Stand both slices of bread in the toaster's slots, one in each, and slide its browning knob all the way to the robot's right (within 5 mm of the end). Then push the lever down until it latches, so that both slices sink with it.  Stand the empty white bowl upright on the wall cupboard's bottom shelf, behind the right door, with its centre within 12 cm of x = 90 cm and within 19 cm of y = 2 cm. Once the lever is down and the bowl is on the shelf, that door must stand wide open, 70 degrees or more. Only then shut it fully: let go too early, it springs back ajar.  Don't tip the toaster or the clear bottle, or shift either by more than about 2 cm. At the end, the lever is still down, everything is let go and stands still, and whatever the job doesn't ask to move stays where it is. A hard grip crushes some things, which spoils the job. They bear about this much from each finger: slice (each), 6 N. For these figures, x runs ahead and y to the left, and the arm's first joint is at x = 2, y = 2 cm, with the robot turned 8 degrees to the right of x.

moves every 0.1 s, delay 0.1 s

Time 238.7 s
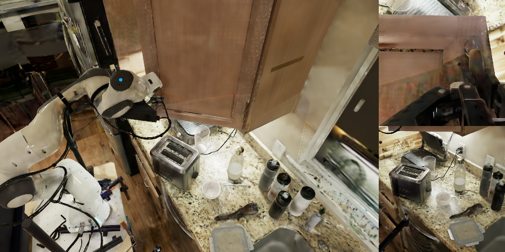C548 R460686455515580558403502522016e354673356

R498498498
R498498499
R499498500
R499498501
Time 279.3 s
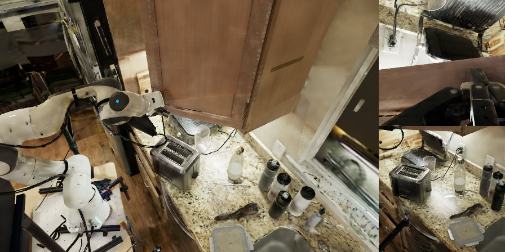C548 R472704463539572558417500556000e336672385

R548498574500515500500
R555497573500515500500
R562497568499515499500
R567496564499514499500
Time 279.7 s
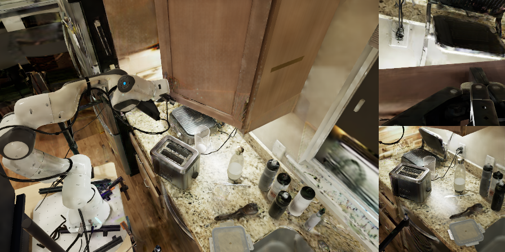C548 R480705481546571553426499567000e345668394

R565495557500513499500
R563494551501511499500
R556492542501509499500
R553491537502508498500
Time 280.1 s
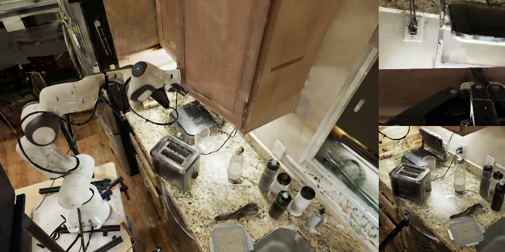C548 R497707498554573543437500578000e364664405

R548490530502506498500
R543490525503504498500
R536491520502502498500
R529491518
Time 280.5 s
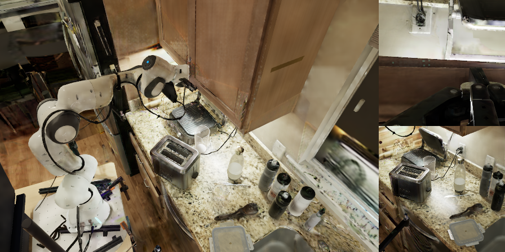C548 R509706505557572539443500582000e378664408

R519492515
R512492511
R507492507
R506492506
